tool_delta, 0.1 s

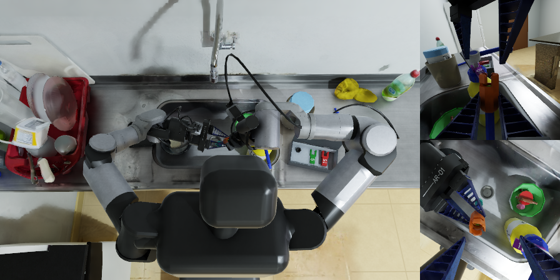R 104 938 339, -21 94 27, 83 2 56, 85. L 64 990 343, 97 2 -22, -22 16 -96, 28. Camera 1218, 0 94 33, 100 0 0

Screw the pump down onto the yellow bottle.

R494536476490488533502 L500500500500500500472
